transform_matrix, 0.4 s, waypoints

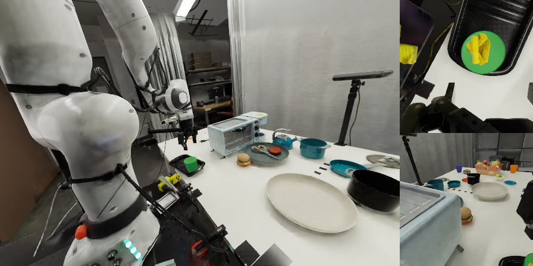R 312 285 169, 0 0 -100, 84 54 0, 87. Camera 100 -331 457, 39 86 -32, 87 -46 -16
matrix: -0.540 0.841 -0.001 0.312 0.841 0.540 0.000 0.285 0.001 -0.001 -1.000 0.169; gripper: 0.087

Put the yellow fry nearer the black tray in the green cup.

matrix: -0.530 0.848 -0.005 0.311 0.848 0.531 0.003 0.285 0.005 -0.003 -1.000 0.171
